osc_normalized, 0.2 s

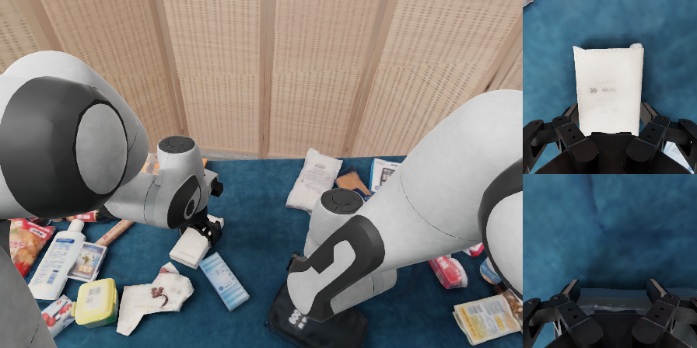R 348 -91 19, -2 1 -100, -46 -89 0, 85. L 478 208 21, -1 0 -100, -38 -92 0, 78. Camera -4 36 784, 68 1 -73, 3 -100 1

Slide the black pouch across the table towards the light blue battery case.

[0.000, 0.001, 0.011, 0.000, -0.001, -0.005, -1.00, 0.001, 0.004, 0.027, 0.003, 0.003, 0.001, -0.58]
